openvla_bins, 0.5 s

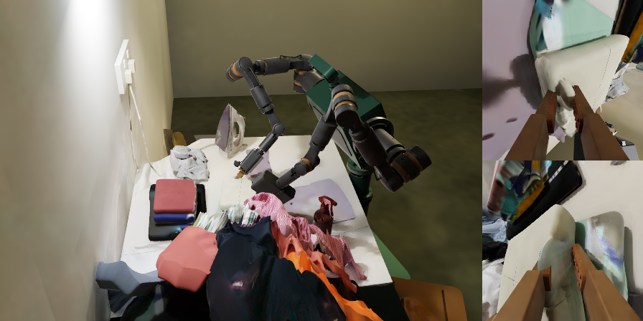R -23 82 2011, -65 76 5, 12 4 99, 15. L 65 155 1890, -52 46 72, -80 -55 -23, 13. Camera 1264, 0 -83 -56

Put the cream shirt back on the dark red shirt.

122 112 115 128 128 128 27 122 112 116 128 127 127 0
